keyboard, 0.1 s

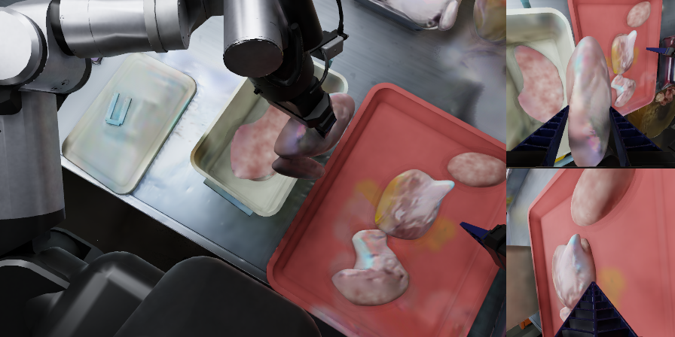R 465 845 42, -31 74 59, 60 64 -48, 0. L 103 647 206, 41 90 -14, 68 -40 -61, 62. Camera 914, 0 98 20, 100 0 0

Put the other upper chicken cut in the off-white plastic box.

L> a10 w13 i1 j1 x40
